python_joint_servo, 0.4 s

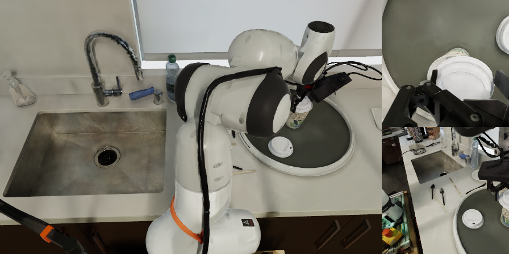R joints 4 15 -44 -112 9 133 -73, 505 -397 151, 9 -16 -98, -48 86 -18, 83. Camera -241 36 913, 65 -2 -76, -4 -100 0
arm.servo_j([0.078, 0.268, -0.769, -1.949, 0.162, 2.316, -1.273])
arm.gripper.move(0.083)

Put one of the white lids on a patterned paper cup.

arm.servo_j([0.066, 0.284, -0.763, -1.958, 0.179, 2.360, -1.297])
arm.gripper.move(0.088)
